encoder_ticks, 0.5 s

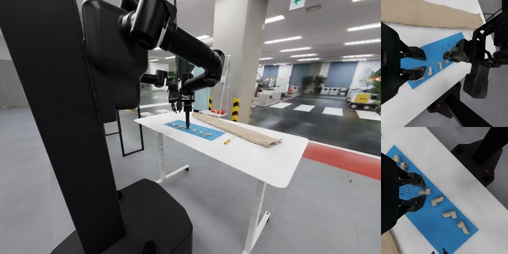R joints -71 -21 101 -100 17 34 72, 380 -4 26, 0 0 -100, 66 75 0, 28. L joints -53 55 -65 -99 5 7 -71, 409 138 106, -14 -48 -87, -89 44 -10, 19. Camera -281 -703 361, 66 67 -33, 71 -70 0
1236,1804,3195,914,2237,2435,2862,28,1441,2669,1308,918,2106,2128,1240,19

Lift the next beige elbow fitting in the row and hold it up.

1311,1658,3021,759,2126,2587,2785,20,1405,2626,1248,884,1925,1968,1221,30
